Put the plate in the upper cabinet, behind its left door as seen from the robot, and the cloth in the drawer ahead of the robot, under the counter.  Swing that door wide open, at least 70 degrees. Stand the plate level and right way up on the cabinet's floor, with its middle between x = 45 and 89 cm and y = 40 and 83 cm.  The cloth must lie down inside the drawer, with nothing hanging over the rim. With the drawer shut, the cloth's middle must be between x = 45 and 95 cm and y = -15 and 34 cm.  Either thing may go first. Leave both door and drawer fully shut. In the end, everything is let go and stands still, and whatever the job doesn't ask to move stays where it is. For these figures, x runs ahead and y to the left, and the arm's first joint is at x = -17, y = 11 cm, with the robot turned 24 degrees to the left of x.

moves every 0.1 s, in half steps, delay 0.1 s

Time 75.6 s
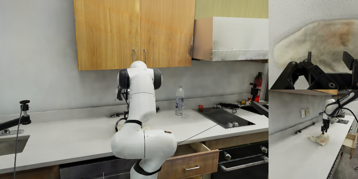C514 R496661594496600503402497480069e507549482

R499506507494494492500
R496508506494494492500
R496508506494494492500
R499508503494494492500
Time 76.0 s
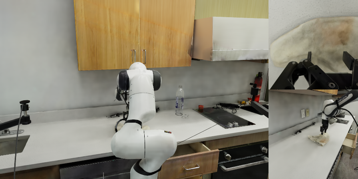C514 R495662596496600503402497478069e507551483

R504504500494496492500
R508502498494496492500
R512498497494498492500
R511498495494498492500
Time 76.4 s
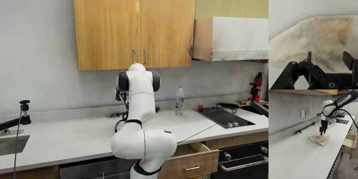C514 R493663597497600502403497477069e506553485

R513498494495498494500
R512498492495498494500
R509498496497498493500
R507500497
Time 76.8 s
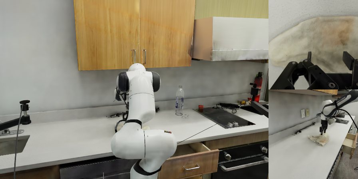C514 R494663597498600501403498476069e506553485

hold
hold
hold
hold
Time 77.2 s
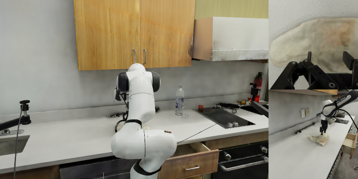C514 R495663596500600500403500475069e506553485

hold
hold
hold
R501516506
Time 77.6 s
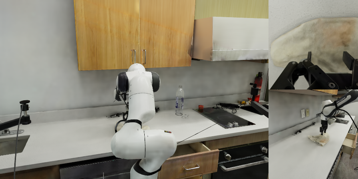C514 R495663596500600500403500476069e506554485

R501534513
R502550514
R501558515
R501548515
R499540516
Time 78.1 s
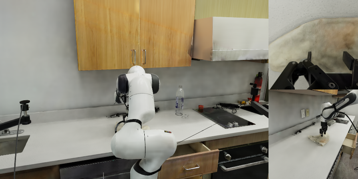C514 R495669596501600498403500476069e506557487

R498532514
R498526514
R499522512
R499522512
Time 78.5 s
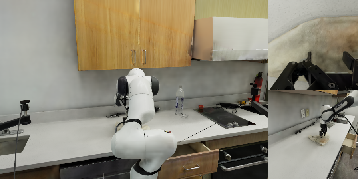C514 R495674597501600498403500476069e505560489

R499520512
R499522512
R498520510
R498518510
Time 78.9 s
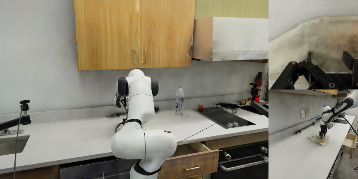C514 R495676597501600498403500476069e505561490

R498516510
R497516508504500503460
R497516508504500503460
R497516508504500503460
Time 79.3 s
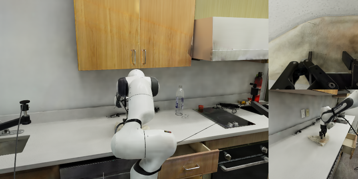C514 R496676598501600498403501476062e505561490

R495518504504500503460
R492518502502500504460
R491518500502500504461
R491520500502500504470
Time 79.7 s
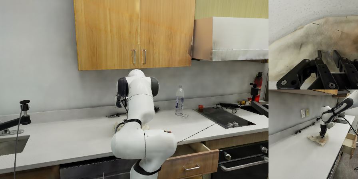C514 R496676598501600499403501477025e505561490

R491520500502500504479
R492518497500500504484
R492516497499500503484
R492514497499500503484
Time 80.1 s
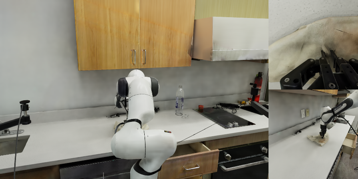C514 R496677599501600500403501477016e505561490

R492514497
R492514497
R492514497
R494514496
R494514496
R494514496
R494514496
R495514498
R495514498
R495514498
R495514498
R495514498
R497496495499502503490
R499478494499506503490
R506446489499510503490
R512414483499516503490
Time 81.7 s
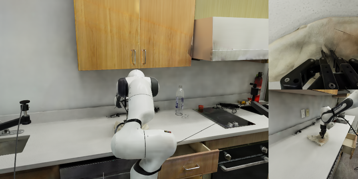C514 R496676599501600500403501477015e505561490

R527382474499524503490
R540362463497532504487
R561360451498542505487
R575368443496548506487
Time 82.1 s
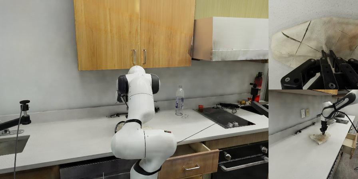C514 R501664600502600501401502489013e506556487

R587382435496552506490
R589392432497554508490
R588398432497554508490
R588398432498556510490
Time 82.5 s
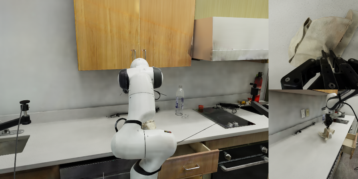C514 R515647596504600501401503514013e509547480

R590402438498556510490
R594404442498554510490
R591422453498546510490
R585438465500538509490
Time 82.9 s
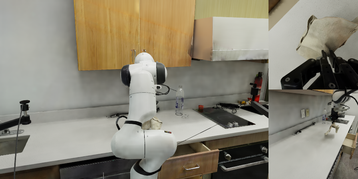C514 R531634591504600501409503541013e512542475

R571452478500530509490
R568466490500526509490
R571472500500522509490
R565478507500518509490
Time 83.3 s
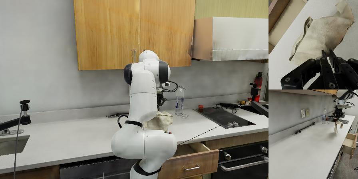C514 R545629589504600500416503554013e515541473

R563484512500516509490
R558488515498514510490
R549490515500512509490
R541488516500510509490
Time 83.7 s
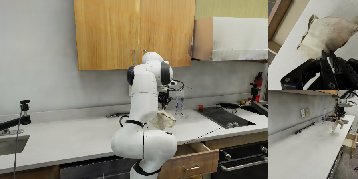C514 R556627590504600500421503561013e519543476

R528488513500508509490
R520488510500506509490
R517486508500506509490
R514486507500506509490
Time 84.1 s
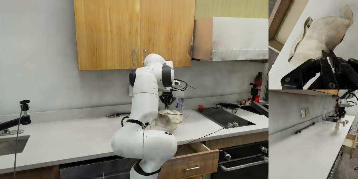C514 R562627591504600500423503564013e521547478

R513486505501506511490
R513488505502506510490
R515488504502504508490
R510488502500504509490
